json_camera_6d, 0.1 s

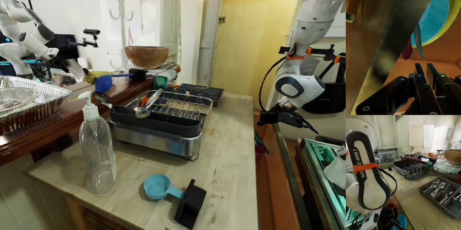R 506 51 966, -34 56 76, -94 -28 -22, 13. Camera 387, 3 -89 -45
{"arm": {"position": [0.506, 0.051, 0.966], "rotation": [-0.087, 0.783, -0.616, -0.936, -0.275, -0.218], "gripper": 0.013}}

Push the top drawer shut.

{"arm": {"position": [0.499, 0.035, 0.987], "rotation": [-0.070, 0.817, -0.572, -0.931, -0.260, -0.257], "gripper": 0.021}}
